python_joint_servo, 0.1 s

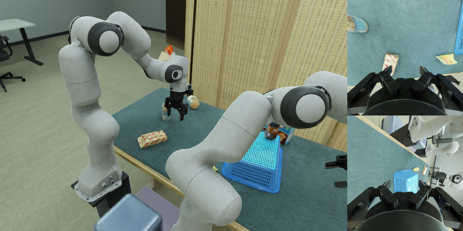R joints -15 43 -47 -84 42 62 56, 406 -567 225, -17 75 -64, -14 62 77, 85. L joints -7 -3 -3 -140 -7 125 -44, 413 158 167, -22 -7 -97, -10 -99 9, 85. Camera -369 -435 856, 65 50 -57, 61 -79 1
right.servo_j([-0.260, 0.743, -0.828, -1.464, 0.728, 1.089, 0.977])
right.gripper.move(0.085)
left.servo_j([-0.117, -0.044, -0.059, -2.441, -0.131, 2.184, -0.762])
left.gripper.move(0.085)

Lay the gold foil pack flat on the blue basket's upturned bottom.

left.servo_j([-0.085, -0.067, -0.034, -2.531, 0.022, 2.199, -0.616])
